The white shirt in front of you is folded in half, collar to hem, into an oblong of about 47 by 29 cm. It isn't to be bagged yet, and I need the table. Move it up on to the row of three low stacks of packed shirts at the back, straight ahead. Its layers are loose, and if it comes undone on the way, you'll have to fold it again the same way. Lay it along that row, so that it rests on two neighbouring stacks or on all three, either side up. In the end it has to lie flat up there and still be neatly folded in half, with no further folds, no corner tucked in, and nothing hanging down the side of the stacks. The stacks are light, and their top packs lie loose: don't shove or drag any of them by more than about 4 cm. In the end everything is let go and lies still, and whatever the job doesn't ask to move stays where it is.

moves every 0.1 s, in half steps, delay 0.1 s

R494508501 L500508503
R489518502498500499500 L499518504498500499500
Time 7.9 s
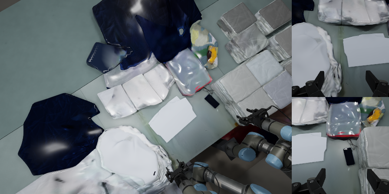C583 R673769253475588541585500553087 L543770165474588539582499557088

R476542502495498496494 L499540512495498496494
R466558503492496494494 L500556517492498494494
R448584504489496492487 L500584524489498492488
R438598504487496491493 L499598529487498491493
R432614505485494489486 L498612533485496489486
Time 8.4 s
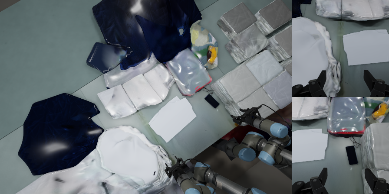C583 R666781254478591536584499554077 L543782168477591534582499558078

R432616505485494489492 L500612534485496489492
R429616506484494488485 L500614534485496489485
R428616504484494488492 L498614533485496489493
R429616506483494490485 L498616533485496489486
R430618504484494491493 L499616532485496489493
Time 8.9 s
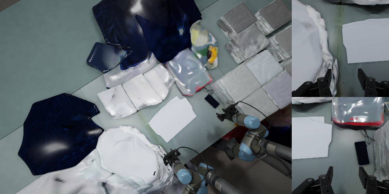C583 R650807255485596524581499558058 L542807176484596523580499560059

R430616504485496489486 L501614533485498489485
R430616504485494489492 L500614534485496489492
R432616505485494489486 L500614534485496489485
R431614507484494491492 L501616533485496489493
R438612504487496491488 L500612527487498491489
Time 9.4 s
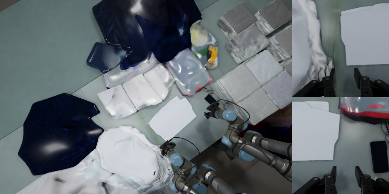C583 R635833256492599512579499562040 L542833184491599512578499563041

R445610505489496492495 L500612524489498492495
R462606502492496494493 L500606517492498494493
R470600503494498495500 L501602513494498495500
R487584501 L501584506
R494572498 L500572503
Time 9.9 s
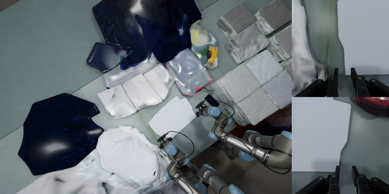C583 R626857257497600504577500563030 L542857188497600504577500564030

R500548497 L502548501
R498534499 L500534500
R500516500 L500514500
R500508500 L501506498
hold
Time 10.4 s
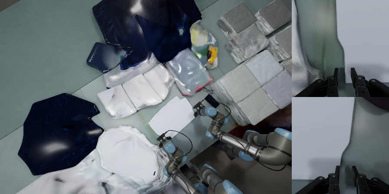C583 R625865257497600504577500563030 L542865188497600504577500564030

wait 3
R501502498 L500502500
R500504497 L500504497
R500506497 L500504497
R498506496 L500506497
R499504494 L500506497
R499504494 L500506497
R500504497 L500504497
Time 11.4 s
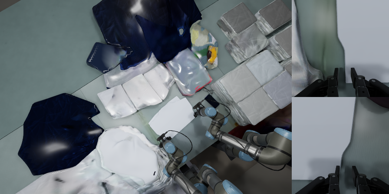C583 R625866256497600504577500563030 L542866188497600504577500564030

R500504497 L501504498
R500504497 L500506497
R499506494 L500506497
R498506496 L500506497
R499506494500498500500 L501506498
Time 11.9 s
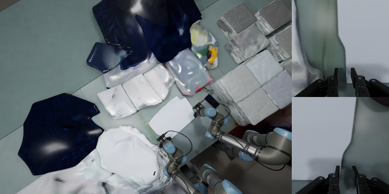C583 R625867256497600504577500563030 L542867187497600504577500564030

R500504497 L500506497
R501504496 L500506497
R500504497 L500506497
R500506497 L501506498
R498506499 L501506498
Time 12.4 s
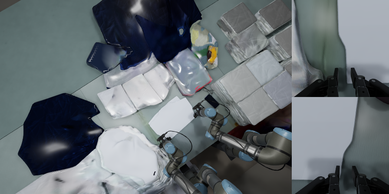C583 R625868255497600504577500564030 L542868187497600504577500564030

R500506497 L501506498
R498506496 L498506499
R498506496 L498506499
R500506497 L498506499
L500506500
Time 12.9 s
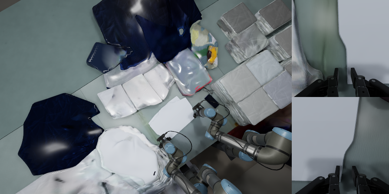C583 R625869255497600504577500564030 L542869186497600504577500564030

R501504498 L500506500
R498504499 L500506500
R498506499 L500506500
R498506499 L500506500
R500506500 L500506500
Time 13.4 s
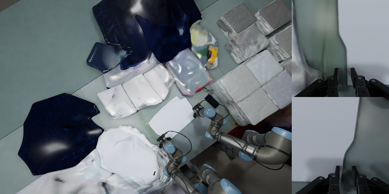C583 R625870255497600504577500564030 L542870186497600504577500564030

R501506498 L500508500
R501506498 L500508500
R500504500 L500506500
R498506499 L500506500
R498506499 L500506500
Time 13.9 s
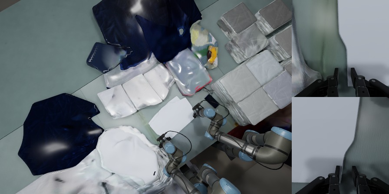C583 R625872255497600504577500564030 L542871186497600504577500564030

R498506499 L500508500
R500506500 L500506500
R500500500 L500500500
R500500500 L500500500
R500498500
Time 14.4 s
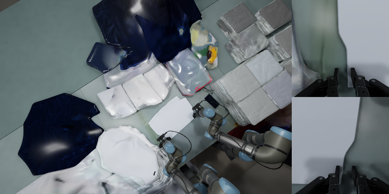C583 R625872255497600504577500564030 L542872186497600504577500564030

hold
R500498500
R500496500
R500496500500500500483 L500500500500500500483
R500496500500500500483 L500498500500500500483
R499498502500500500471 L500498500500500500471
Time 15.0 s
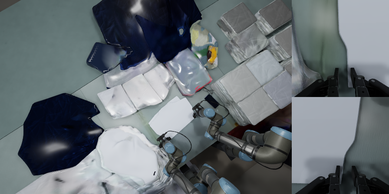C583 R625872255497600504577499564024 L542872186497600504577500564022

R497500498500500500480 L503498502501500498485
R497500498499500502480 L503500502501500498488
R498500499500500500480 L502500501500500500491
L499500502500500500491
L499500502500500500491
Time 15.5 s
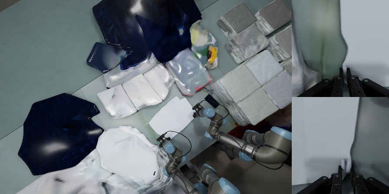C583 R625872255497600504577500564019 L542872186497600504577500564009

L500500500
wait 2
R497492500 L500492500
R497482500 L499482502
R493458503 L496458505
R489440505 L494440508
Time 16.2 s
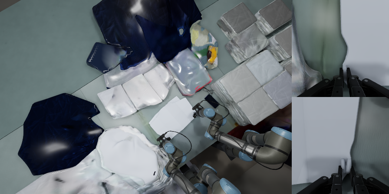C583 R625870255498600504577499564019 L542870186497600504577500564009

R481416509500502503490 L485416517
R476406512500502503485 L478406521502502501491
R467392518500504503489 L462394532500504503491
R462390525502504501489 L453392538500506503491
R457386528502506501489 L443388545499506502491
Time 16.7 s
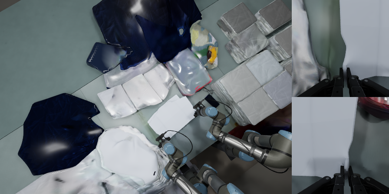C583 R620851257497600504578500563011 L538851190497600504578500563009

R453386530502506501490 L440386545500506500491
R457396528500506500490 L444396543500506500491
R462406525500506500490 L450410538
R475434517 L464438526500504500491
R483454513 L474456518
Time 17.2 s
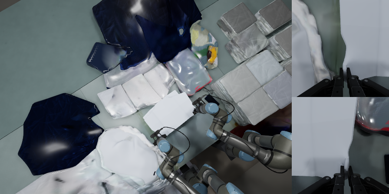C583 R611828263497600504580500559011 L526828200497600504580500560009

R493482507 L490480507
R496492505 L495492504
hold
hold
hold
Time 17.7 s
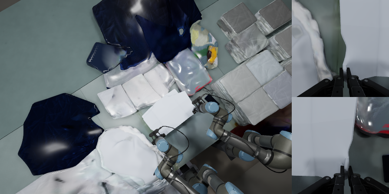C583 R609824264497600504581500559011 L523824201497600504581500559009

R494498505 L491498506
R489496509500502500490 L485496511
R472492519 L467492525500502500491
R461490526500504500490 L455490534500504500491
R440486538502506501490 L431486551500506500491
R433484545500508500490 L418484562500506500491
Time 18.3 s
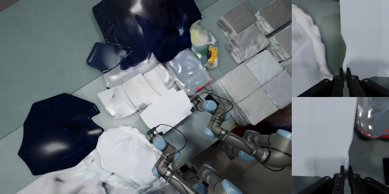C583 R604823267497600504582500558011 L517823206497600504582500558009

R419482555500508500490 L402480574500508500491
R411480559500508500490 L395480580500508500491
R405482562502508501490 L390482583502508501491
R404484564502508501490 L390486583502506501491
R404490564500506500490 L391490582502506501491
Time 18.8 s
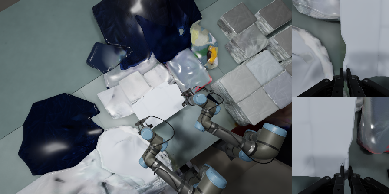C583 R585819280497600505585500553011 L495819223497600505585500553009

R403494566500506500490 L389494582500506500491
R403500566500506500490 L389500582500508500491
R400504566502506501490 L387504584500506500491
R401510564502506501490 L393510580502506501491
R404514564503506500490 L394516579
